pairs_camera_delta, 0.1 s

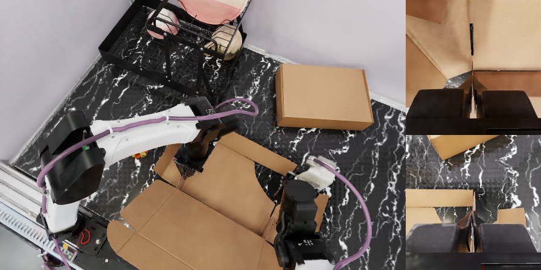R 237 119 685, 38 -51 77, 88 44 -14, 1. L -45 106 714, -10 49 87, 86 48 -17, 1. Camera 750, -1 -35 -94

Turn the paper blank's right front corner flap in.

R: position x=+8 y=+11 z=+4 rotation rx=-0.9 ry=+1.7 rz=+2.6 grip=-1 | L: position x=-1 y=+1 z=+1 rotation rx=-1.0 ry=-0.4 rz=-0.5 grip=-1
